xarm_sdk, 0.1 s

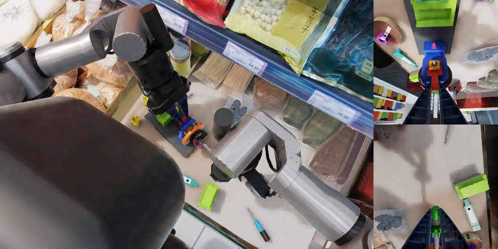R 299 -120 105, 4 -1 -100, -97 24 -5, 14. L 339 44 147, -11 -49 -86, 97 -23 0, 11. Camera 112 -112 886, 28 18 -94, 54 -84 0
right.set_servo_cartesian([299.4, -119.7, 105.3, -177.3, -0.2, -103.7])
right.set_gripper_position(115)
left.set_servo_cartesian([339.2, 44.4, 147.2, 179.8, 30.2, 76.7])
left.set_gripper_position(96)

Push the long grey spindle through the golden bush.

right.set_servo_cartesian([305.1, -97.3, 106.3, -177.3, -0.1, -103.5])
right.set_gripper_position(0)
left.set_servo_cartesian([339.2, 44.4, 147.2, 180.0, 30.1, 76.8])
left.set_gripper_position(0)
